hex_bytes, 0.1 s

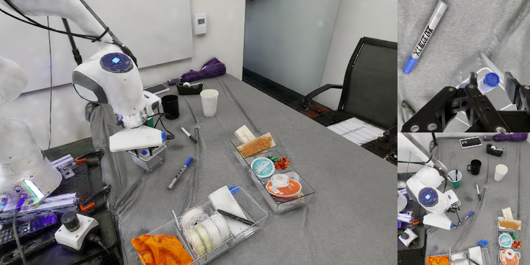R -209 488 609, -5 97 25, -99 -1 -13, 36. Camera 610, -3 57 82, 100 6 0

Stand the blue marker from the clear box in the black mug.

8017FA7FB807804800FFF
